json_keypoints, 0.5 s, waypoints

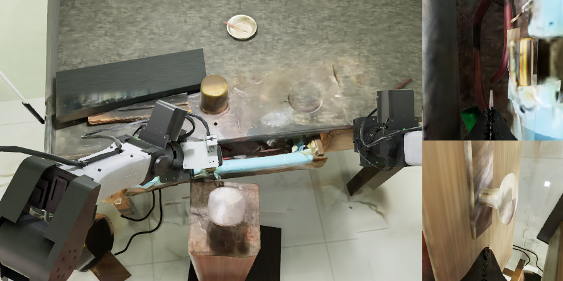R 388 -329 -47, 47 0 -88, -88 1 -47, 0. L 387 53 -41, 32 -34 -89, -94 0 -33, 4. Camera 25 30 836, 41 -3 -91, -11 -99 -1
{"right": {"points": [331.3, -328.4, 58.9, 396.6, -328.6, -42.4, 378.9, -328.5, -51.8]}, "left": {"points": [348.7, 93.5, 65.5, 375.4, 52.8, -44.8, 397.7, 52.8, -36.9]}}

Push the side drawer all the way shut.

{"right": {"points": [334.5, -329.4, 60.6, 402.5, -329.8, -38.7, 384.7, -329.7, -48.8]}, "left": {"points": [349.5, 93.0, 66.3, 370.6, 52.0, -45.9, 404.8, 52.1, -33.7]}}
